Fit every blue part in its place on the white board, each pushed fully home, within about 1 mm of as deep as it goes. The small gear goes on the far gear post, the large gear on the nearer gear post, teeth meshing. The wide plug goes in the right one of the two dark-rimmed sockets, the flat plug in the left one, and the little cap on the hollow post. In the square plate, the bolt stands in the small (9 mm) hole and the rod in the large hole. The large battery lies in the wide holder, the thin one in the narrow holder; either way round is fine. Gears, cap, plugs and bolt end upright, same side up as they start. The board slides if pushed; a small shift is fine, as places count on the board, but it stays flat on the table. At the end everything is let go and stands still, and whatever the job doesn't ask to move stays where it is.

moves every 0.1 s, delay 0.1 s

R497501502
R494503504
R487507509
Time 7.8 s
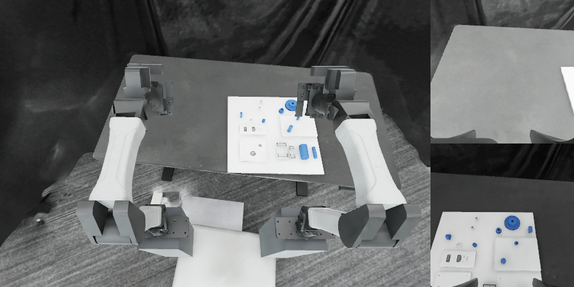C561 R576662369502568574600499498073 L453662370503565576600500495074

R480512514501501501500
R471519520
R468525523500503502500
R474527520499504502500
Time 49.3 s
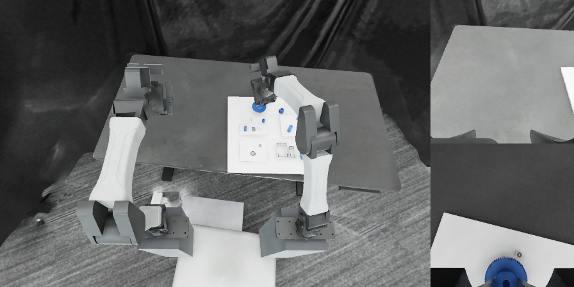C561 R546706407490587549598499522029 L453662370503565576600500495074

R503491499
R503491499
R503491499
R502491501
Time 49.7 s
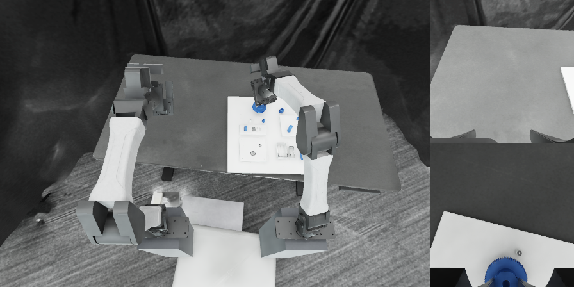C561 R546706407490587548598499522029 L453662370503565576600500495074

R501492502
R501495502
R501498502
hold
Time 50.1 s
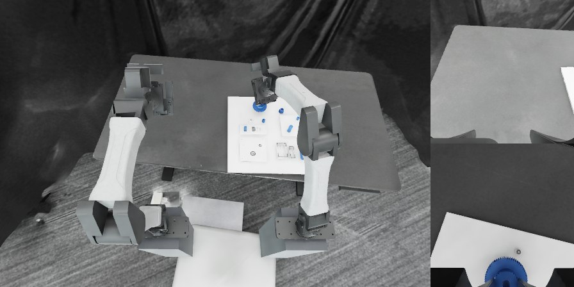C561 R546704407490586550598499522029 L453662370503565576600500495074

hold
R500501502
R500503502
R500505502
R500507502499500500490
R500509501
R500510501
R499512501498500500490
R499513501
R499513501
R499513501
R499513501
R499513501
R499513501
R499512500
R499509500
R500504500
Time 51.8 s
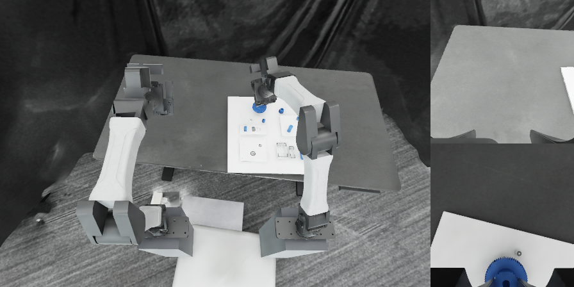C561 R547707407490587549598499522029 L453662370503565576600500495074

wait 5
R499502500
R499504500
R499506500
R499508500
R499510500498500500490
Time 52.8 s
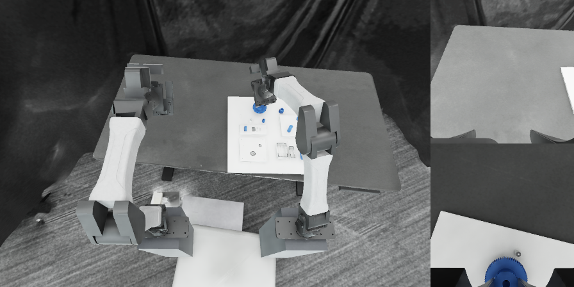C561 R547708407491587548598498521029 L453662370503565576600500495074

R499510501496500499490
R499510501495500499490
R499505501494500499490
R500501500496500499490
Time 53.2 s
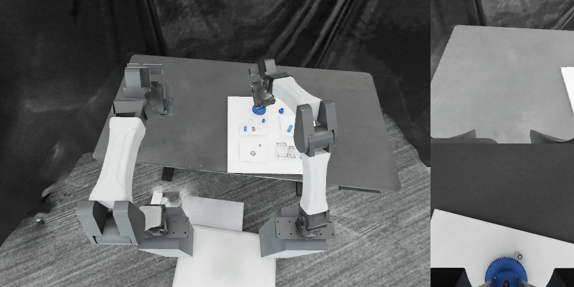C561 R547711407492589545598498521029 L453662370503565576600500495074

hold
hold
hold
R500499501500500500490
